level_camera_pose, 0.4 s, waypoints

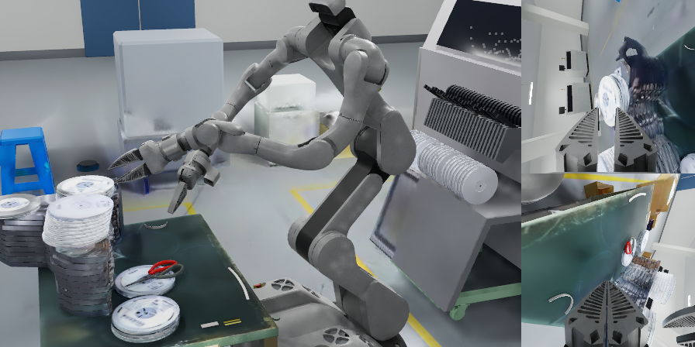R -304 844 1955, -37 57 -73, 4 -78 -62, 0. L -455 673 1847, -90 43 7, 43 90 -4, 38. Base. Camera 939, 0 34 94, 100 0 0
R424711739463557427504422438000 L386668712410543507543590496038 B500500500

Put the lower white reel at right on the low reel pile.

L389664711410543506543590496040
